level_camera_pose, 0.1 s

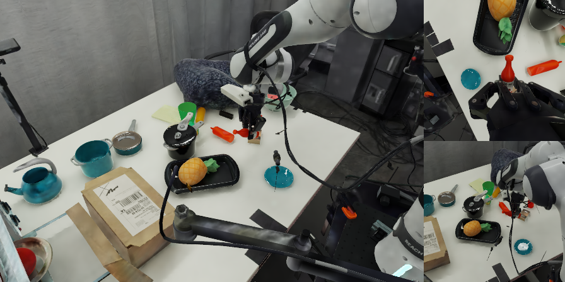R 128 644 818, -9 98 -17, -47 11 88, 32. Camera 747, 0 64 77, 100 0 0
R532661455491598483453511588032

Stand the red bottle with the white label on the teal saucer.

R539659444470590468446512583000
